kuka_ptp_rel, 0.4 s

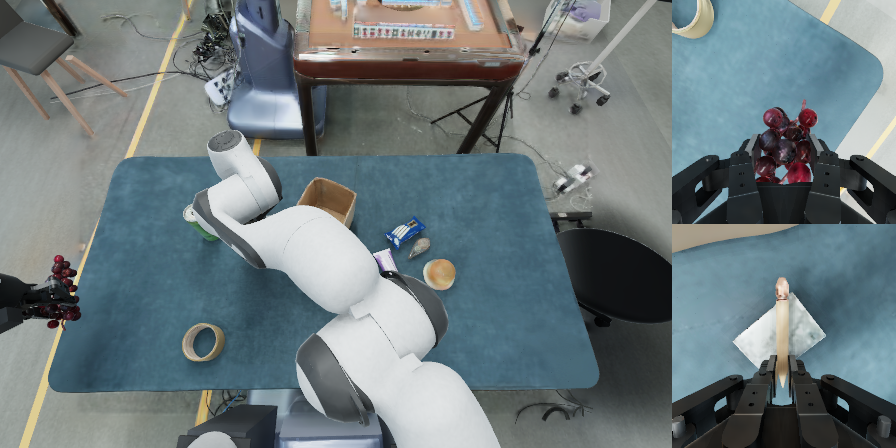R joints 30 60 11 -60 -8 117 120, 612 208 50, -7 0 -100, -81 58 6, 9. L joints 10 -16 34 -144 11 129 138, 319 553 221, 0 0 -100, -53 85 0, 41. Camera 243 -27 862, 40 1 -91, 3 -100 0

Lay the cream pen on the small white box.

R: PTP_REL {A1 -0.14, A2 -0.46, A3 0.04, A4 -0.97, A5 0.04, A6 0.89, A7 -0.03}
R: GRIP(28.4)
L: GRIP(0.9)
